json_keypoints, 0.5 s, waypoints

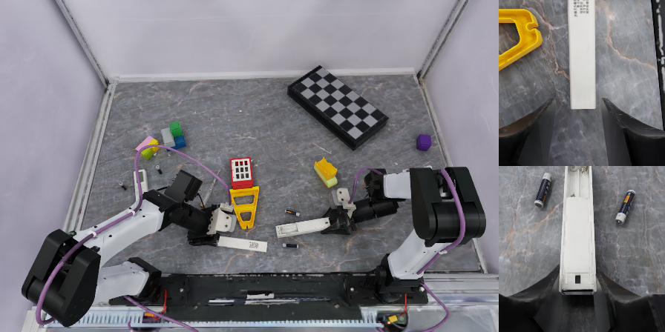R 173 -163 19, -11 91 -40, 99 11 -1, 29. L 141 132 40, -9 -66 -75, -99 15 -1, 44. Camera -164 13 955, 49 3 -87, 0 -100 -3
{"right": {"points": [186.5, -272.3, 66.9, 149.0, -166.0, 19.0, 197.5, -160.4, 18.4]}, "left": {"points": [152.4, 210.3, 130.0, 109.5, 136.3, 39.9, 173.2, 126.7, 40.5]}}

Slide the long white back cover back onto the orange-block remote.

{"right": {"points": [190.0, -272.9, 67.4, 162.4, -167.0, 16.1, 192.1, -163.5, 15.9]}, "left": {"points": [149.6, 210.2, 108.2, 105.1, 136.9, 18.1, 169.7, 126.8, 18.1]}}
